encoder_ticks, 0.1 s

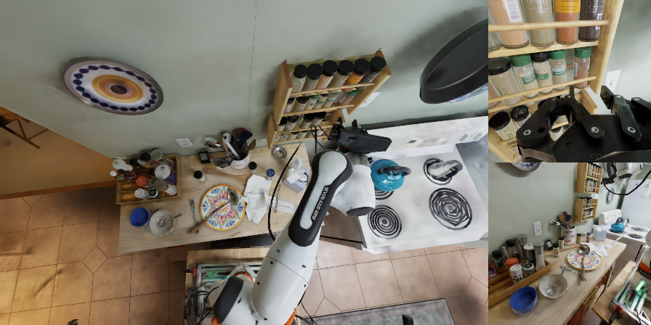R joints -15 -2 -20 -103 75 159 100, 621 -409 574, 93 -23 -28, -24 -97 0, 48. Camera 286 -25 1206, 30 -1 -96, -4 -100 0
1880,2022,1822,879,2901,3856,3181,48

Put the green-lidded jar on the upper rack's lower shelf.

1879,2030,1821,888,2901,3855,3184,49
